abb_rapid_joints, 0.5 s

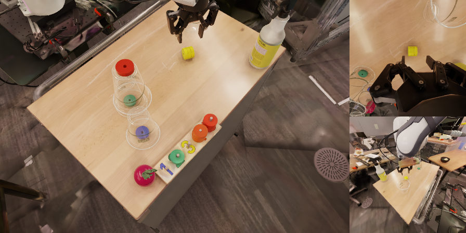R joints 28 22 -14 -115 8 137 40, 582 158 87, 0 -1 -100, 49 87 -1, 62. Camera 897 -267 601, -30 34 -89, 74 67 1
MoveAbsJ [28.5,21.7,-13.9,-114.9,8.0,136.6,39.7], vmax, fine, tool0;
g_MoveTo 62.3;

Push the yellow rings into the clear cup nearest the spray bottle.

MoveAbsJ [27.9,24.0,-13.3,-115.3,9.4,138.9,39.1], vmax, fine, tool0;
g_MoveTo 62.4;
